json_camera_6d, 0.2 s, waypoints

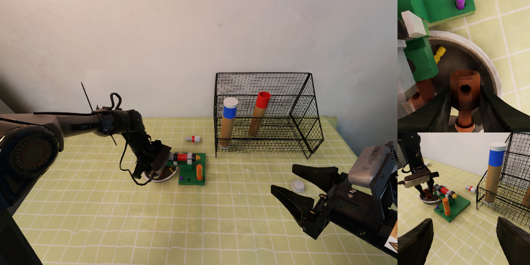R 178 95 332, -58 -27 77, 79 -44 44, 69. L -147 132 586, 18 72 66, -31 68 -66, 27. Camera 548, -2 -69 -73
{"right": {"position": [0.178, 0.095, 0.332], "rotation": [-0.219, -0.859, -0.462, 0.786, -0.436, 0.438], "gripper": 0.069}, "left": {"position": [-0.147, 0.132, 0.586], "rotation": [0.932, 0.088, -0.353, -0.314, 0.683, -0.659], "gripper": 0.027}}

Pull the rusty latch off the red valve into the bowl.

{"right": {"position": [0.179, 0.095, 0.331], "rotation": [-0.217, -0.860, -0.461, 0.787, -0.434, 0.439], "gripper": 0.070}, "left": {"position": [-0.148, 0.136, 0.590], "rotation": [0.930, 0.091, -0.355, -0.318, 0.681, -0.659], "gripper": 0.024}}
